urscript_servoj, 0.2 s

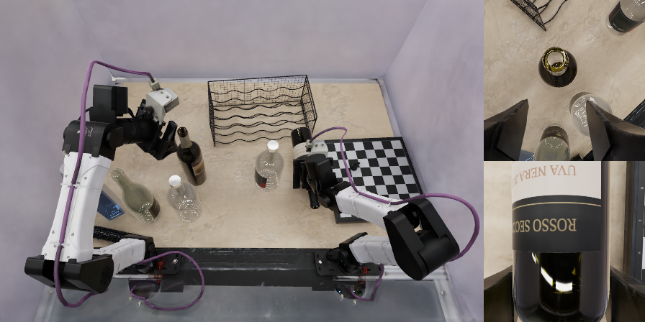R joints 27 73 23 7 19 15, 282 -208 38, 74 4 -67, 7 -100 2, 73. L joints -6 67 84 -66 27 26, 258 214 305, 53 -50 -68, -68 -73 0, 61. Camera -161 16 949, 48 0 -88, 0 -100 0
servoj([0.4739, 1.2828, 0.4005, 0.1212, 0.3251, 0.2618]) # right
rq_move(42) # right
servoj([-0.1114, 1.1719, 1.4728, -1.1453, 0.4662, 0.4485]) # left
rq_move(78) # left

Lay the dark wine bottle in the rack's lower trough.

servoj([0.4585, 1.3338, 0.4283, 0.1593, 0.2851, 0.2399]) # right
rq_move(160) # right
servoj([-0.1114, 1.1719, 1.4728, -1.1442, 0.4662, 0.4485]) # left
rq_move(77) # left
